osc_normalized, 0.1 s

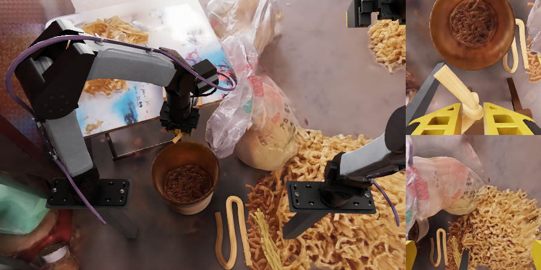R 279 -355 317, 50 -1 -87, 1 -100 2, 93. L 173 80 33, -2 3 -100, -20 -98 -3, 14. Camera -244 0 718, 51 2 -86, 2 -100 -1

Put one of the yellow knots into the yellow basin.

[0.000, 0.000, 0.000, 0.000, 0.000, 0.000, -1.00, 0.000, 0.000, 0.000, 0.000, 0.000, 0.000, 1.00]
